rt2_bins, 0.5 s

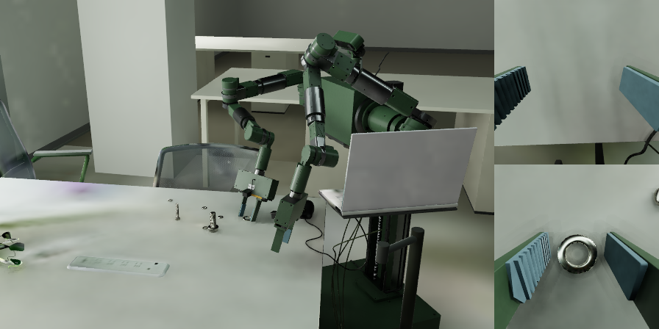R 449 84 16, 36 20 -91, 50 -87 1, 51. L 460 402 70, 27 -1 -96, -65 -74 -18, 86. Camera 1033 1675 827, -32 -88 -34, -94 34 0

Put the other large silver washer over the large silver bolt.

0 128 130 133 129 128 130 181 128 128 128 128 128 128 1
